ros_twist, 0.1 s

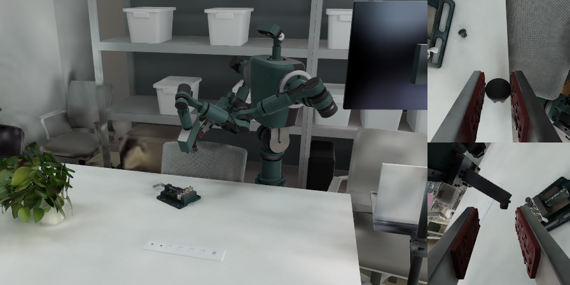R 382 55 269, 68 62 -40, 19 -67 -72, 25. L 446 116 224, -29 -45 -84, -54 -65 53, 18. Camera 939 1742 870, -32 -88 -34, -94 34 0

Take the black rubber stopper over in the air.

right_twist: {linear: {x: 0.054, y: 0.084, z: -0.049}, angular: {x: 0.19, y: 0.34, z: -0.34}}
right_gripper: {position: 0.026}
left_twist: {linear: {x: 0.024, y: 0.003, z: 0.068}, angular: {x: 0.04, y: 0.17, z: 0.63}}
left_gripper: {position: 0.011}
